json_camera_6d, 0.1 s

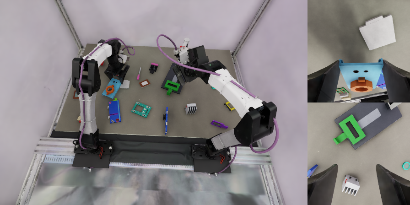R 160 -134 839, -26 -17 95, 84 -52 14, 67. L -232 -143 1008, 7 46 89, 91 32 -24, 73. Camera 869, 2 -49 -87
{"right": {"position": [0.160, -0.134, 0.839], "rotation": [-0.472, -0.836, -0.281, 0.841, -0.522, 0.140], "gripper": 0.067}, "left": {"position": [-0.232, -0.143, 1.008], "rotation": [0.398, -0.827, 0.397, 0.915, 0.324, -0.242], "gripper": 0.073}}

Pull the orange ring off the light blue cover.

{"right": {"position": [0.122, -0.148, 0.835], "rotation": [-0.458, -0.807, -0.373, 0.852, -0.518, 0.075], "gripper": 0.066}, "left": {"position": [-0.216, -0.163, 0.981], "rotation": [0.242, -0.899, 0.365, 0.964, 0.180, -0.196], "gripper": 0.059}}
